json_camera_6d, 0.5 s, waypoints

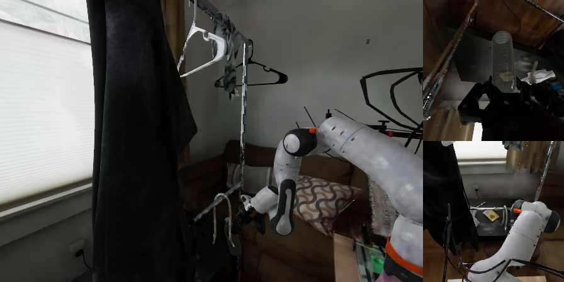R 100 486 926, -60 73 33, -31 17 -94, 59. Camera 840, 1 -98 -19
{"arm": {"position": [0.100, 0.486, 0.926], "rotation": [0.740, 0.661, -0.122, -0.305, 0.169, -0.937], "gripper": 0.059}}

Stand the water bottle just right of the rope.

{"arm": {"position": [0.023, 0.531, 0.962], "rotation": [0.586, 0.810, 0.030, -0.200, 0.181, -0.963], "gripper": 0.019}}
